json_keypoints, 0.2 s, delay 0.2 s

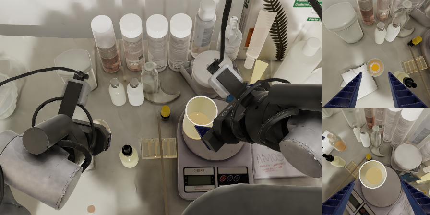R 395 -48 164, 43 46 -78, 74 -68 0, 99. L 368 207 122, 55 -10 -83, -19 -98 -1, 56. Camera 114 51 865, 38 1 -93, 3 -100 0
{"right": {"points": [344.0, -103.4, 257.4, 351.0, -7.5, 164.1, 439.1, -88.2, 164.3]}, "left": {"points": [301.4, 219.2, 221.3, 360.7, 170.0, 121.8, 374.9, 244.2, 122.3]}}

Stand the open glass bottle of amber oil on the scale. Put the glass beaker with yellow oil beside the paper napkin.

{"right": {"points": [344.7, -95.1, 247.3, 352.0, 0.4, 153.9, 439.5, -79.5, 154.1]}, "left": {"points": [304.6, 217.6, 211.4, 363.8, 168.2, 112.1, 378.1, 242.2, 112.4]}}
